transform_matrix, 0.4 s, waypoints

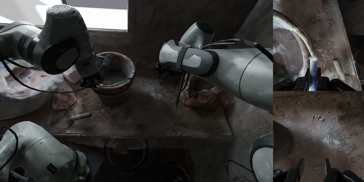R 543 -7 257, 14 25 -96, 30 -93 -20, 41. L 323 282 322, 10 -1 -100, -100 0 -10, 14. Camera -8 1 847, 56 14 -82, 30 -95 5
right matrix: 0.944 0.297 0.142 0.543 0.256 -0.934 0.250 -0.007 0.206 -0.199 -0.958 0.257; gripper: 0.041
left matrix: -0.002 -0.995 0.096 0.323 -1.000 0.001 -0.006 0.282 0.005 -0.096 -0.995 0.322; gripper: 0.014

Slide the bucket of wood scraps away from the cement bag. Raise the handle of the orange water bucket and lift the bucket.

right matrix: 0.944 0.297 0.142 0.543 0.256 -0.933 0.251 -0.007 0.207 -0.201 -0.957 0.257; gripper: 0.042
left matrix: 0.008 -0.994 0.105 0.320 -1.000 -0.007 0.008 0.289 -0.007 -0.105 -0.994 0.310; gripper: 0.000
